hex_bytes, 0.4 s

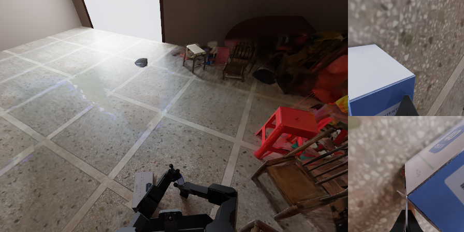R 66 1365 433, -11 99 8, 44 -3 90, 2. L 41 1339 564, 59 78 22, 73 -63 27, 0. Camera 1464, -1 71 70, 100 1 0

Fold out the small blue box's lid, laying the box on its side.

80B794806772812AD5FFF8087FF7FF800800800FFF
